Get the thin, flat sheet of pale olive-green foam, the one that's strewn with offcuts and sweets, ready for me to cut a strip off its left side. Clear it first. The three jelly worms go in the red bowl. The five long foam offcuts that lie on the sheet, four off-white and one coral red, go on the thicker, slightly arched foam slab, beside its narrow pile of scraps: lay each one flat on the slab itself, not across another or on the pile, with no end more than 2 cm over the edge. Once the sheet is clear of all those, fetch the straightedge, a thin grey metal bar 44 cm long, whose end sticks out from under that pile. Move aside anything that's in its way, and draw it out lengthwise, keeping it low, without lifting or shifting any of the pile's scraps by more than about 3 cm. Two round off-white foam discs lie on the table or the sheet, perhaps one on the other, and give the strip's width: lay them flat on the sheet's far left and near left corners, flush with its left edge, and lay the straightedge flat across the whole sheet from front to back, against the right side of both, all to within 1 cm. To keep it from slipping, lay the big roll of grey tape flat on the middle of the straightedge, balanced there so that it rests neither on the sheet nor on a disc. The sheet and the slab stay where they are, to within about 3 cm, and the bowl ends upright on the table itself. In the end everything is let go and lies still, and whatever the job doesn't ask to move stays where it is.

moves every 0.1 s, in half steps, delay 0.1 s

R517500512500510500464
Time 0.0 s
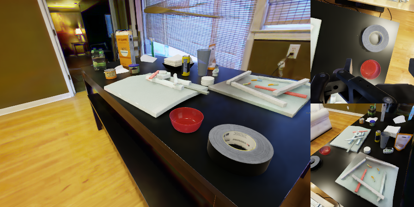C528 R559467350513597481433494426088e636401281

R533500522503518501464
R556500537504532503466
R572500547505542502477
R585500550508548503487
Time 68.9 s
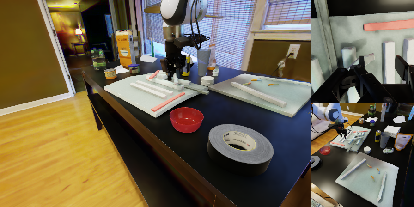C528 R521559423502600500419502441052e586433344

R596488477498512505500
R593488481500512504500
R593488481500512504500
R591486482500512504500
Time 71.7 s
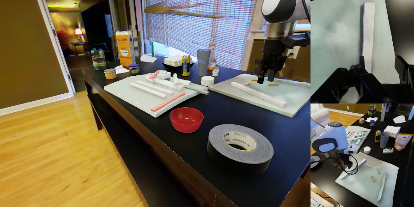C528 R615562403501600498405501469052e619409330

R512508530505504502500
R513510531505504502500
R513514531504504503500
R513514531
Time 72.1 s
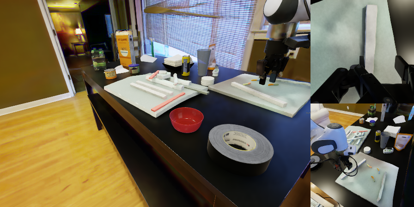C528 R616563402501600498405500470052e620409330

R508512534
R504508536
R500504536
R500502536
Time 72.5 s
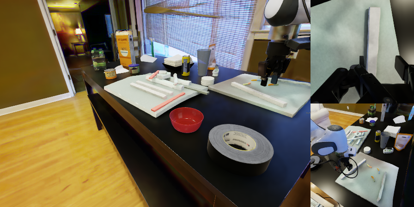C528 R618565401501600498405500470052e620409331

R500502536
R499502534
R498504528
R498504519
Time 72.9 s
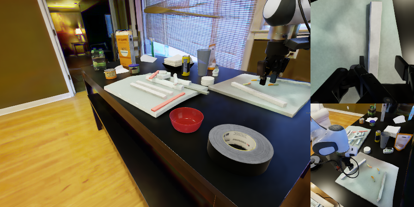C528 R618564404500600500404500471052e620410332

R499504507
hold
hold
R500496496
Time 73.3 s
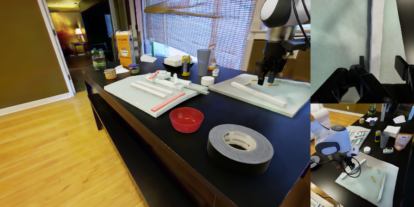C528 R618565406500600500404500471052e619411334

R500496496
R500496496
R500496496
R498496496
R498496496
R500496496
R500496496
R500496496
R500496496
R500496496
R500496496
R500496496
R500496496
R500498496
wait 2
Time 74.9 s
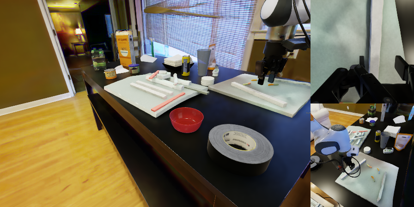C528 R618565406500600500404500471052e620411333

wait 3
R500520504
R500540504
R501556506
R500566509
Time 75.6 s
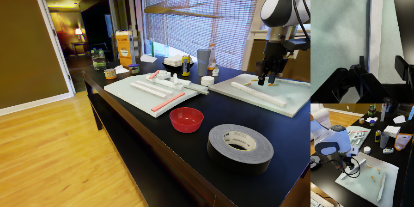C528 R618566405499600499404499471052e619411334

R501566515
R501562520
R501550524
R499544525
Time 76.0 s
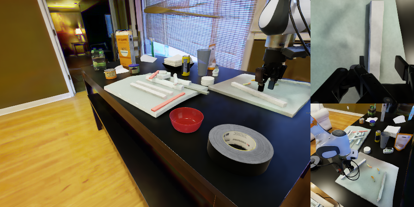C528 R618572403499600497404499471052e619414338

R499540525
R500540522
R500540522
R502540521
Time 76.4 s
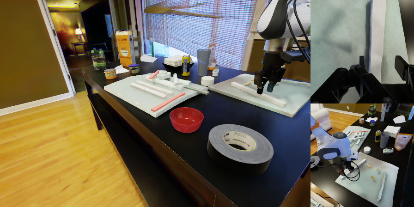C528 R618575403499600497404499471052e619416341

R500534522
R500530522
R500524522
R500522522
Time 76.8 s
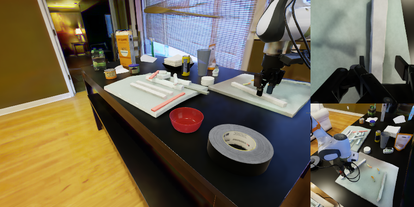C528 R618577403500600497404499471052e618417343

R499520521
R499520521
R499520516
R501516511
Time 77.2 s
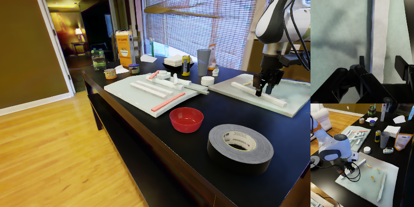C528 R618578405500600499404499471052e618418344

R501510506
R502502504
hold
R500494500
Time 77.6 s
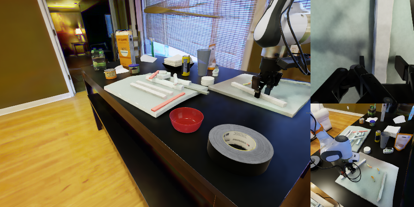C528 R618581406500600499404500471052e618420346

R499494498
R498496496
R498496496
R498496496
R500496496
R500496496
R500496496
R500496496
R500496496
R500496496
R500496496
R500496496
R500496496
hold
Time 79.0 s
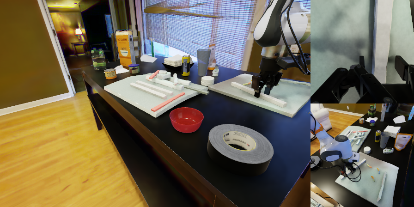C528 R618580406500600500404500471052e618420346

hold
R500500500500500500460
R500502500500500500460
R500502500500500500460
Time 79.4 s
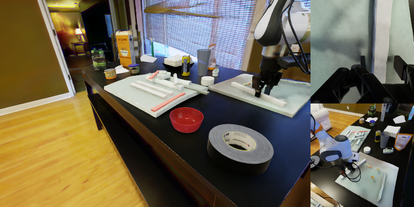C528 R618580406500600500404500471044e618419345

R500502500500500500461
R501502502500500500471
R501502502500500500481
R501502502500500500482
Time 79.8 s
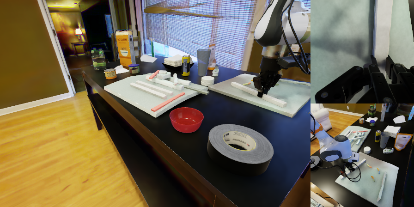C528 R618580406500600500404500471017e618419345

R501502502500500500482
R501482502500500500482
R501462502
R490420503
R479384499499498498490
R445374498499494498490
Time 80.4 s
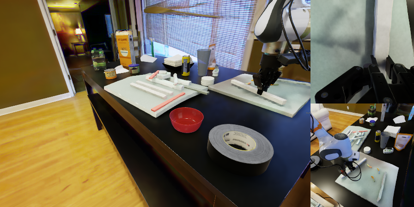C528 R617575407499600500404499471017e618417342

R413378496499494498490
R398412492498494496490
R401446493498496496490
R411472495497496495490
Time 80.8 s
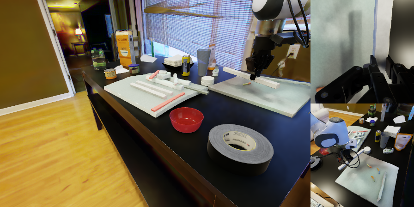C528 R604559409498600501406499466018e617409330

R416490501497496495490
R413496509497496495490
R410500516497496495490
R408504521497496495490
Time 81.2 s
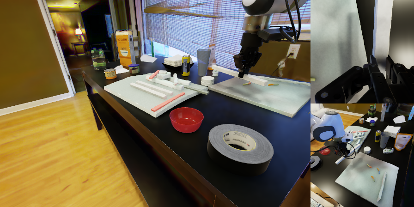C528 R590555408498600501408498461018e614408328

R407510524496496493490
R405514525496496493490
R405516525496496493490
R403516525496496493490
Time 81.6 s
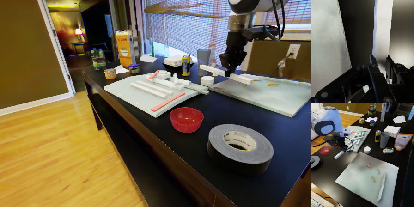C528 R576554409497600501410498457018e610410329

R406516526496496493490
R404516527498494492490
R404518527498494492490
R403518525498496492490
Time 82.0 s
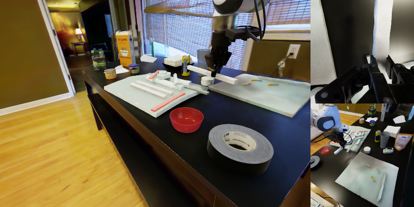C528 R561554410497600500412497453018e605412331

R403520525498496492490
R401520526498496492490
R403520525498496492490
R401520526500496491490
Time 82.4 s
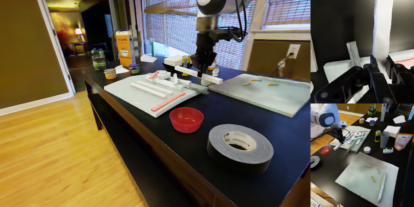C528 R547554412497600500414497449018e599416334

R402522528500496491490
R402522528500496491490
R401524526500496491490
R401524526500496491490
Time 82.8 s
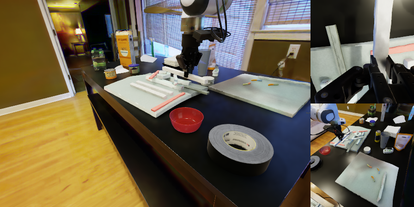C528 R532553413497600500417497444018e593421336

R401524526501496493490
R401524529501496493490
R401526529500496491490
R402526528500496491490
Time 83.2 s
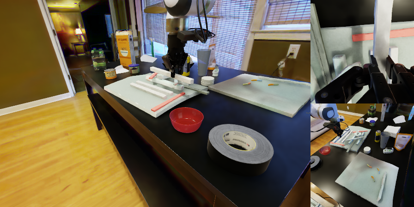C528 R517553415496600499420497440018e587426339

R400530527502496490490
R400534527502496490490
R400536527503498492490
R402548528503498492490
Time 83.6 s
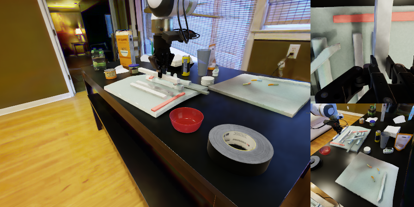C528 R503553416496600499423496437018e581434341

R405560529503498492490
R410568529504498489490
R427584527505500491490
R445592525505502491490
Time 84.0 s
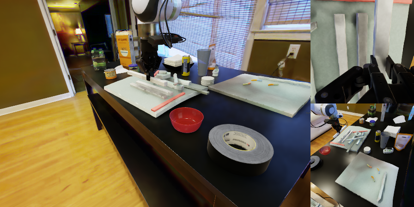C528 R490557418496600498426496433018e574446344

R465592520505502491490
R478582518505504491490
R483568515505504491490
R487554513505504491490
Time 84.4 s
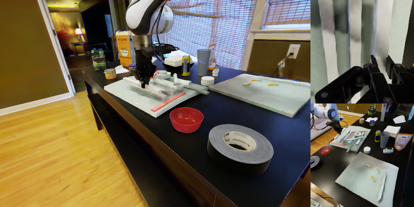C528 R484567419497600498426496432018e570457346

R491548509505504491490
R496546506505504491490
R500546504503504492490
R502546504503504492490
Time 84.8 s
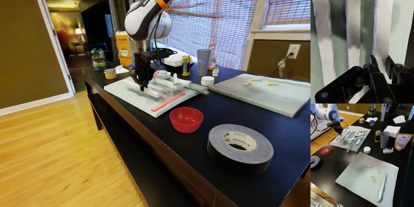C528 R482570420497600498427496432018e569462347

R502546504503504492490
R504544503505504491490
R504538503505504491490
R504532503505504491490
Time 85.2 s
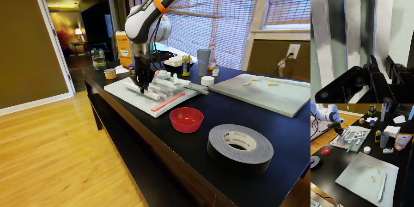C528 R482573420497600498427496432018e568464347

R502528504505504491490
R504526503505504491490
R504526503505504491490
R503524501504504494490
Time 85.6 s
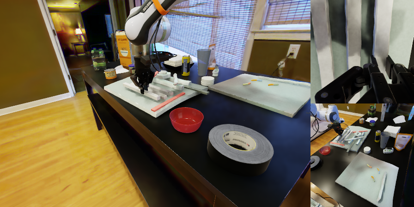C528 R482574421498600499426498432018e568465347

R500518500502504495514
R501508502501502497513
R502500504502502499513
R503496505502500499506
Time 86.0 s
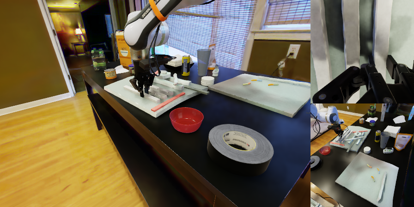C528 R482577420500600499425500434028e567469347

R504496503
R504496498
R503498496
R503498496
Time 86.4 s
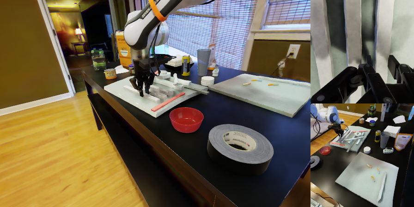C528 R482577421501600500425501434030e567469347

R503498496
R503498496
R503498496
R504498498
R504498498
R504498498
R503498496
R503498496
R503498496
R503498496
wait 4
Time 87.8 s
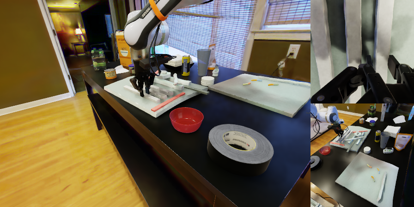C528 R483577420501600500425501434030e567468347

hold
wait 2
R496482502
R497460504
R518426505
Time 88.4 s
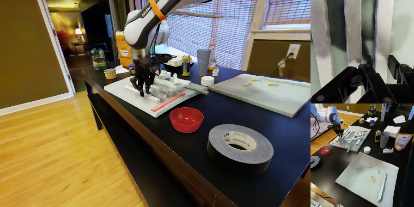C528 R483576421501600500425501434030e567466347

R540398505
R571408503497500499521
R593426503496500500521
R605452500496498500518
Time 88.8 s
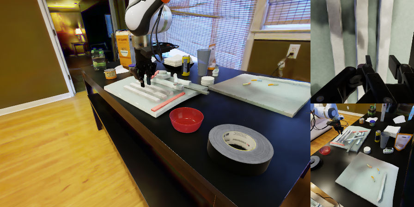C528 R487564423500600501425501434038e570457346

R606474499496498502509
R602488499
R598492499
R596494500
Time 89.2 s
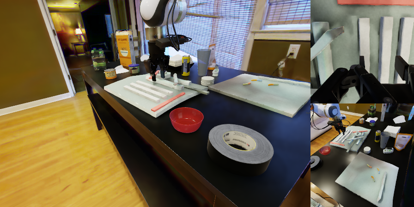C528 R503559424502600500424502435052e577444346

R592494501
R590492502500496504500
R589492505501496506500
R588492506501498506500
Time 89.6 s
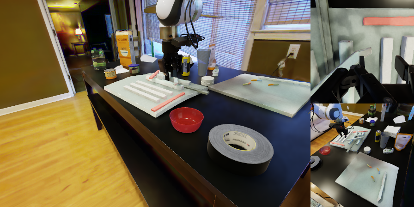C528 R518560425503600499424502435052e584436346

R585492509501498506500
R585490509501498506500
R581490511502498508500
R581490511502496508500
